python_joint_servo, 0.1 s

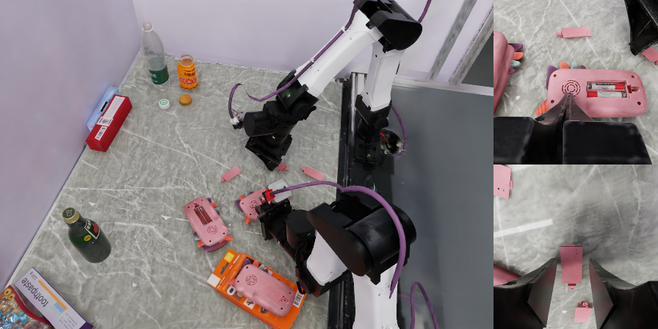R joints 32 97 51 -32 13 44, 256 -161 17, 30 -8 -95, -23 -97 1, 41. L joints -48 114 20 81 -1 -1, 267 7 39, 67 -71 -21, -73 -68 1, 0. Camera 216 461 850, 10 -58 -81, -98 -19 1
right.servo_j([0.557, 1.693, 0.896, -0.559, 0.222, 0.765])
right.gripper.move(0.041)
left.servo_j([-0.846, 1.991, 0.347, 1.414, -0.022, -0.010])
left.gripper.move(0.000)

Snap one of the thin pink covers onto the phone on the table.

right.gripper.move(0.019)
left.servo_j([-0.845, 1.978, 0.350, 1.372, -0.019, -0.009])
